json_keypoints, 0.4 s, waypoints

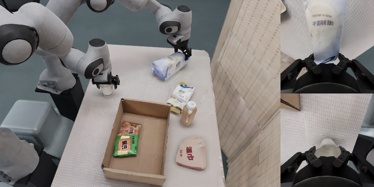R 286 206 53, -1 11 -99, -100 -9 0, 85. L 699 510 81, 11 11 -99, -68 73 0, 85. Camera 562 -532 884, -8 65 -76, 99 12 0
{"right": {"points": [287.2, 192.4, 172.0, 337.9, 210.9, 52.6, 233.4, 201.2, 52.9]}, "left": {"points": [685.3, 497.0, 199.3, 663.1, 548.7, 81.0, 734.9, 472.3, 80.6]}}

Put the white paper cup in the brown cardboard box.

{"right": {"points": [287.4, 192.5, 171.5, 338.0, 211.0, 52.2, 233.7, 201.3, 52.5]}, "left": {"points": [685.1, 497.4, 198.6, 663.2, 548.6, 80.2, 734.7, 472.2, 80.1]}}
